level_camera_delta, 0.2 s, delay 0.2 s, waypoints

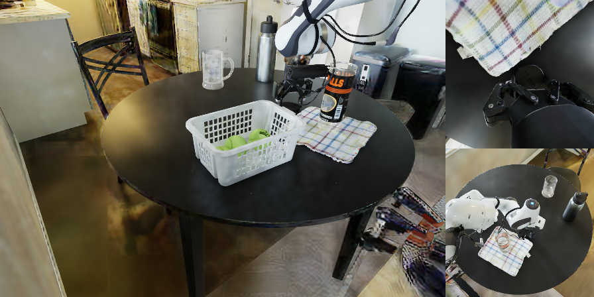R 258 453 959, 0 100 -1, -98 0 -20, 78. Camera 461, 0 56 83, 100 0 0

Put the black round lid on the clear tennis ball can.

R503450498501500499460
